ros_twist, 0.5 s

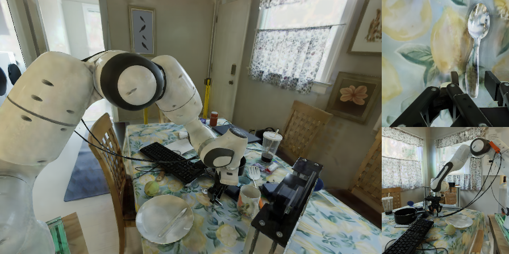R 616 -39 25, -2 14 -99, 100 7 -1, 41. Camera 97 -418 635, 61 68 -40, 76 -65 6

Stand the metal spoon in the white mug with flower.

twist: {linear: {x: 0.000, y: 0.001, z: -0.018}, angular: {x: 0.00, y: 0.00, z: 0.00}}
gripper: {position: 0.040}
